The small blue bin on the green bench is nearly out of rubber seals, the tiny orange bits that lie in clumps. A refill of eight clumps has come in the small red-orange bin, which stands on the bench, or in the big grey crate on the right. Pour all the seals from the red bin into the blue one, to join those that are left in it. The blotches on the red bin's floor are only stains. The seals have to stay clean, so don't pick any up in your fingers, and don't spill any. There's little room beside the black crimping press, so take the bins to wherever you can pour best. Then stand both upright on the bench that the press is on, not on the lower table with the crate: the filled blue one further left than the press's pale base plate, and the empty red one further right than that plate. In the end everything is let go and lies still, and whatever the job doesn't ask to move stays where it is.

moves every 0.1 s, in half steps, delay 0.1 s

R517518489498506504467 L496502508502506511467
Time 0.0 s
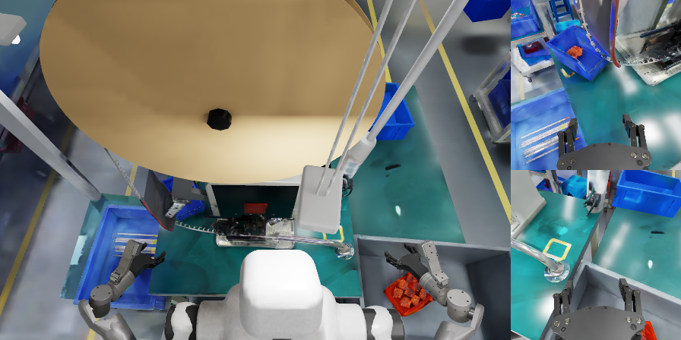C562 R622783325472557577594499535072e599747206 L409788328533559574591499459073e432758215

R535536476494512509467 L490504514503512519467
R557562459488522515478 L485504524506518530478e453466495
R569578449487530516495 L482506534510524539495e445458496
R576590441485536517500 L485512532507528543500
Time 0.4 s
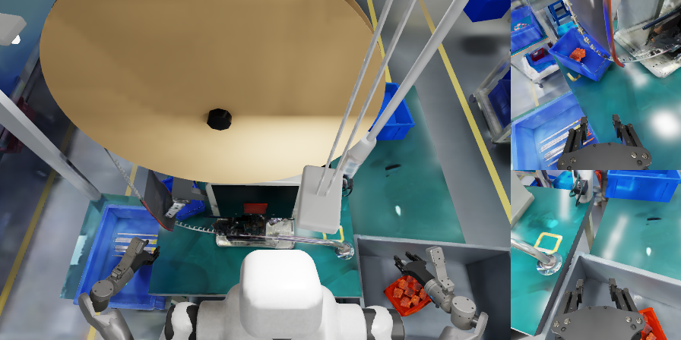C562 R633794318478560577597508521040e598748206 L405788333529561573583521449040e426755216

R576594441483538518500 L484512533510526544500
R574598445482542517500 L484508537512526543500
R571600447481544515500 L486510536512526543500e467484515
R565600449479546512500 L487508538515528543500e468486514
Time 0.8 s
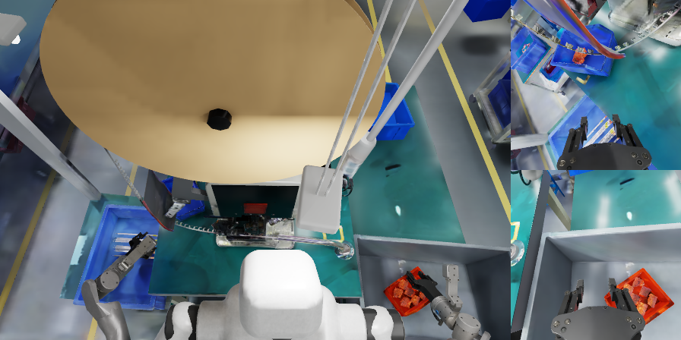C562 R649814306494568573597520490040e595751207 L401790341522564574560551438040e419751218

R562600453480546509500 L489512534514528542500
R552594460480546506500 L490510536514528542500
R546592461477548506500 L494508538515530540500
R538588467479548505500 L497508538517532539500
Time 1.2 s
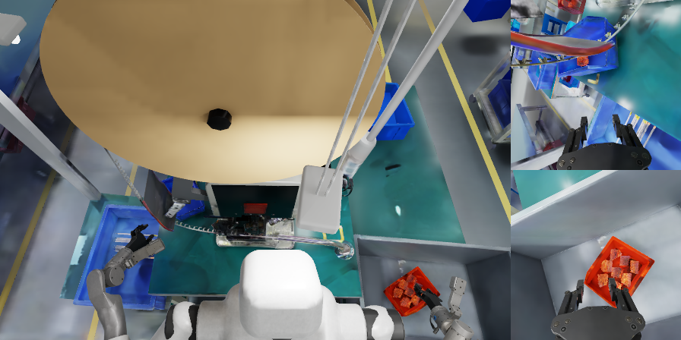C562 R662834296514580559587519454040e590759213 L398791349518562577526572436040e414749221

R536584471478546503500 L497508536517532537500
R533580473477546501500 L499506534517532537500
R530574477478546500500 L499506534517532537500
R524566482482540502500 L501504533518534534500
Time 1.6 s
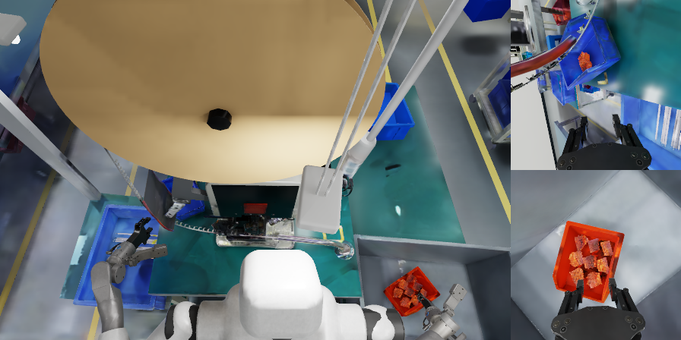C562 R670851288531588535566507425040e585769224 L398792356520557580489582444040e409749226

R520556487484534501500 L500502532517536532500
R515538490488526501500 L500502532517538532500
R505530497492518503500e501512531 L500500532518538531500
R503514498496510501500e506502508 L501498531516536528500
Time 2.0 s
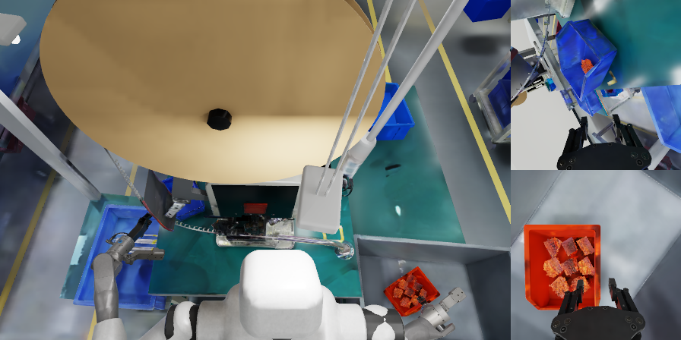C562 R674860285536591520549500413040e583774235 L398792362529552580455582464040e404748233

R498504501 L503496529513536527500
L505496528513536527500
L505498528512534525500
L507500529512536525500
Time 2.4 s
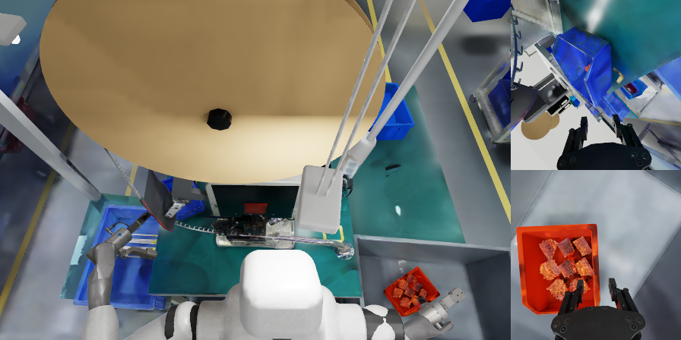C562 R674860286536591519548499413040e583774236 L399792368540550577433573487040e398743243

L510500529515540526500
L511500527516542528500
Re508494490 L508502523515540529500
Re509494489 L511502519515540529500
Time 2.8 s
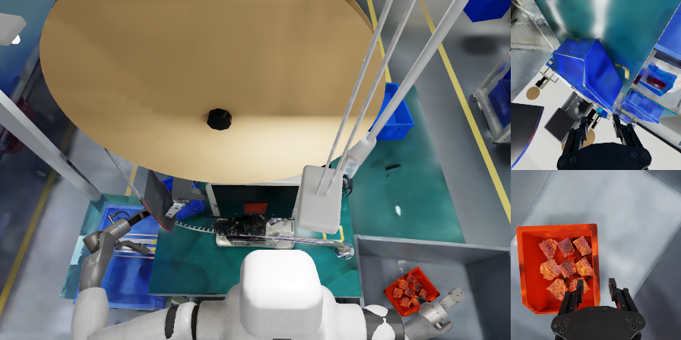C562 R673860286536591519548500412040e583774235 L402791374552551569420558518040e391735254

R505500497 L513500515517542529500
L514498510519542528500
L514498507519540528500
L515496504521540527500
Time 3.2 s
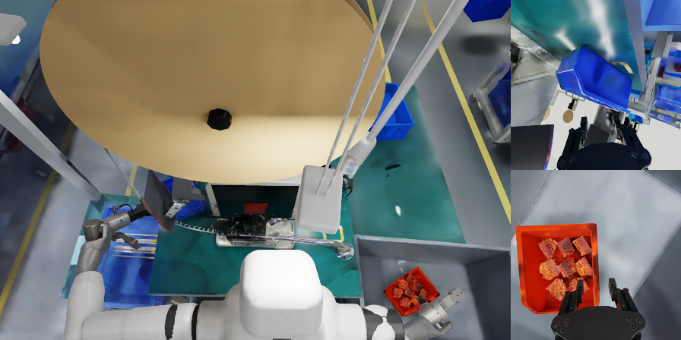C562 R674860286536591519549499413040e584774234 L406792375561555558421536549040e389731264

L516494502520540525500
L518498495521540524500
L520498491523540523500
Re509494489 L519502485519536521500
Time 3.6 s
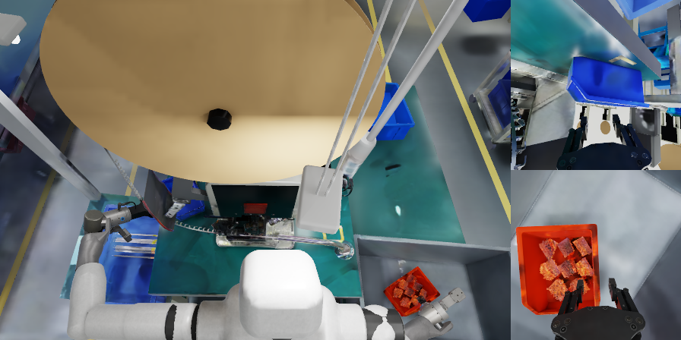C562 R674860286536591519549499413040e585773234 L410792373566559547436512576040e389731268

Re508494487 L515500483517530518500e492474510
L512500485513522513500e491468508
L504502488509516510500
L503502493503508505500
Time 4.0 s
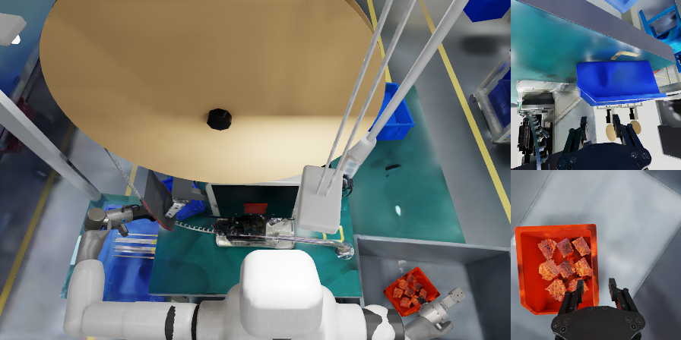C562 R674860285536591519549498413040e585773233 L412792370567561542449497586040e389728270

hold
hold
hold
hold
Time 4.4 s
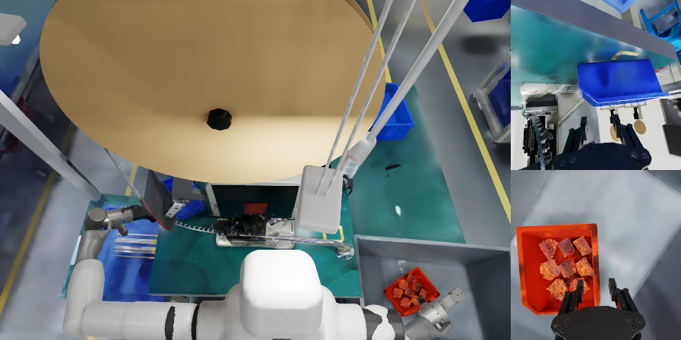C562 R674860286536591519549499413040e585773233 L412792370567561541450497586040e389729270

hold
L520510508501504497500
L540522516501506494500
L562528521500508493500
L569530521498510497500e514524534
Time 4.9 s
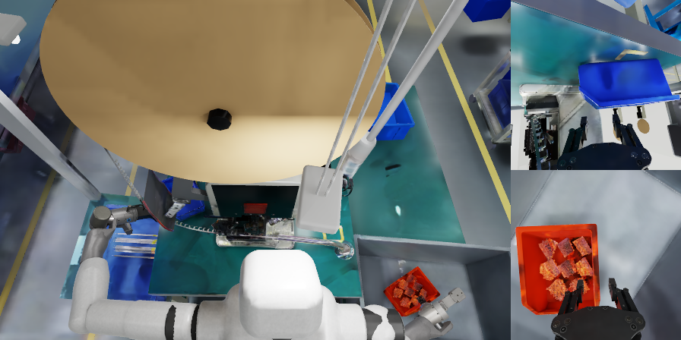C562 R674860286536591519549499413040e586773233 L419796372570560538454498589040e390732273

L569530516498508497500e509508528
L562530509
R503516505e514496500 L554532502497502499500
R506532508e521498510 L548532499
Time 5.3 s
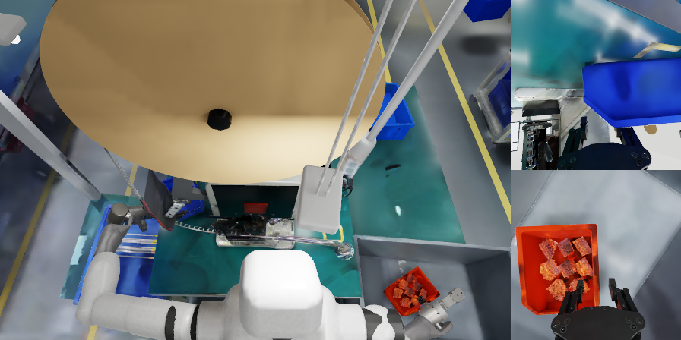C562 R674861286536591519548499412040e587773233 L431802374572560534457500590040e392736277

R507544507 L541532504
R508548512 L538534503e504498517
R506538513 L532532505498500501500e501492519
R504526509 L523526506
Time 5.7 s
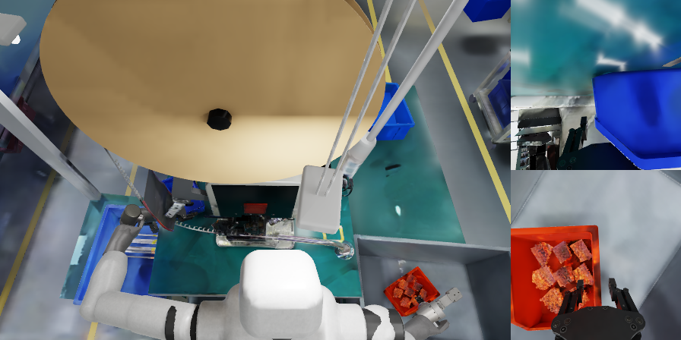C562 R676870287536591519548498413040e590773236 L439809375572561534457501590040e394737279

R502512506501500502460 L514512507501500502460
R501504504501500502460 L507506503500498500460
R499500503500500500473 L501502502500498500474
R498500504500500500493 L500502500500500500493
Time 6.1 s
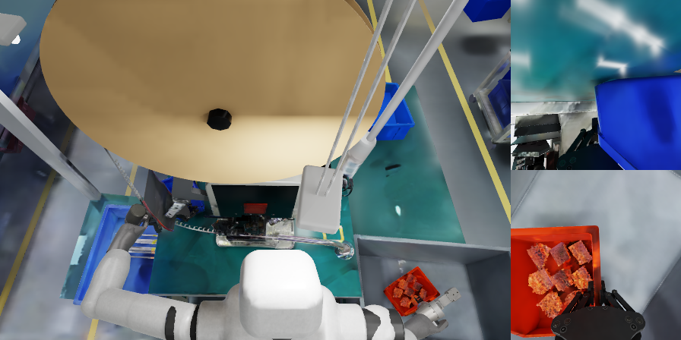C562 R677872287536591519548499413007e592773238 L441810375571562534457501590003e394738280

R498500504500500500493
R498500504500500500493
hold
R498478501503498501493 L491488497
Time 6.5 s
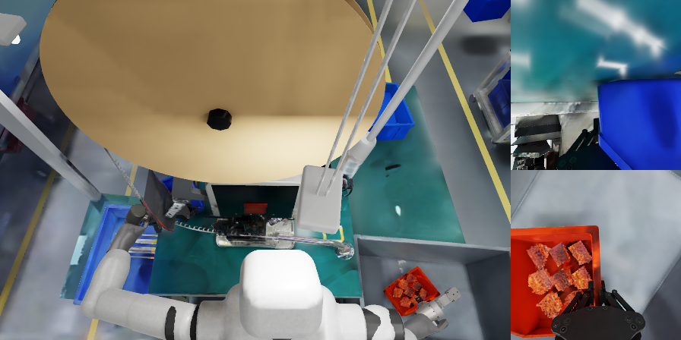C562 R677872288536591518548498412007e591773237 L440810375571562534457500590003e394737280

R497458502503496501493 L481476493
R499454498502494499493 L484482494
R502456499503492498493 L496494498e493480504
R502474499502494499493 Le496484505
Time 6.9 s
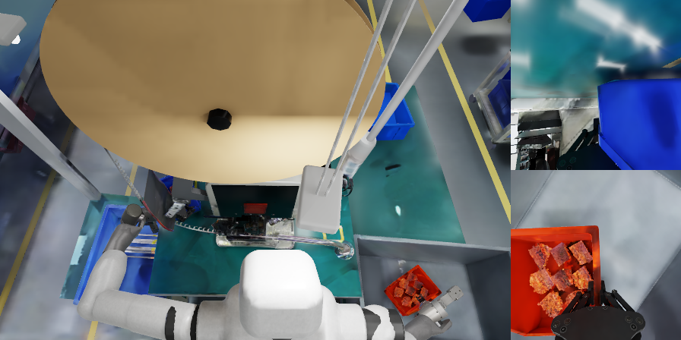C562 R676864288535591522552500415007e590772234 L438808374572561534456501590003e393735279

R503490498 L497498499
R503496501 L498496501
R503496501
R503496501
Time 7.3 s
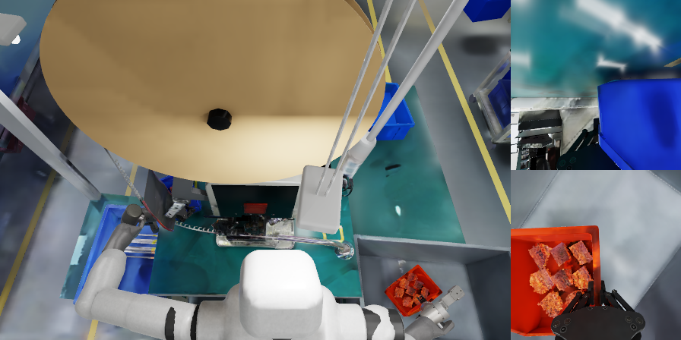C562 R676863288535591522553500415007e590771232 L438808374571561534457500590003e392734280

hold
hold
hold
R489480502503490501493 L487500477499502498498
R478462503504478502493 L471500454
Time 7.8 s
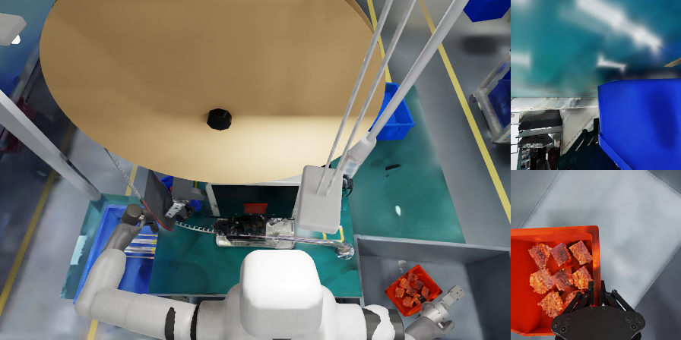C562 R675861288534591524555501417007e591769229 L438807373572561534457500590003e391732278

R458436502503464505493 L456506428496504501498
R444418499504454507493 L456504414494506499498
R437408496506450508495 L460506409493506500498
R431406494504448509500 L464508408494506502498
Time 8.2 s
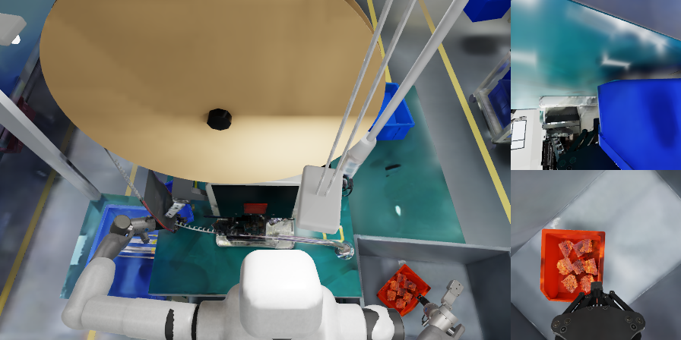C562 R664845290520590537577509437000e594760217 L429807358573561530460503592003e388725273

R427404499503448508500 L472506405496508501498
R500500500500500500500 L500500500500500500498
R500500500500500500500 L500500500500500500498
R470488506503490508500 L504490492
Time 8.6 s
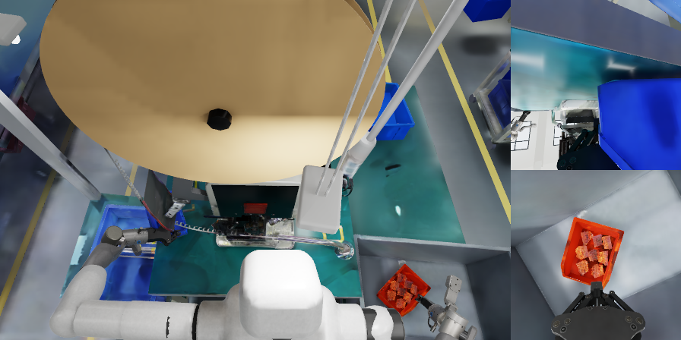C562 R658837291511590542586512450000e598751208 L428806351575560528463503593003e387719269

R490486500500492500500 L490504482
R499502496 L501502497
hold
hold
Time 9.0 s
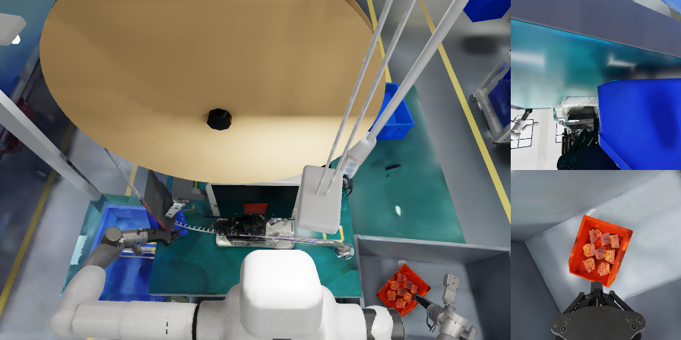C562 R656834291510590542588512454000e598751209 L426806349574561528463503593003e387717268

hold
R509524496499510498540 L498506472498502501498
R521546495495518496540 L496508447497504499498
R527572497494530494531 L497508420496506501498
R533588499493538493511 L497508410496508501498
R526588502494536494500 L502506402494510502498
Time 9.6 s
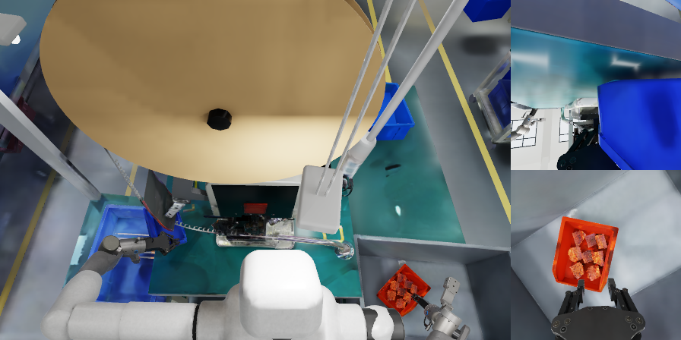C562 R664847289523591534577504437039e594759215 L426807336576561524467504594003e386711267

R523576506494532494500 L506504405494510502498
R518556505495524496500 L512502403496510501498
R509540506499516498500 L516502402494510499498
R503520505500508500500 L524500404494512499498
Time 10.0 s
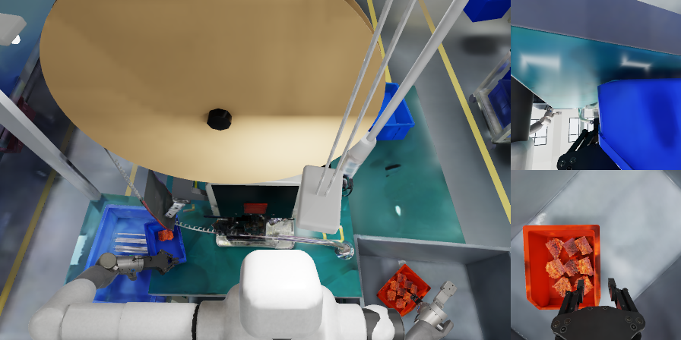C562 R668859289532591526565499424039e589768224 L428807317577562517474506596003e387701265

R499508503 L531500409496514501498
L546500425497514499498
L557502442499514498498e505480514
L561506466499512498498e503494515
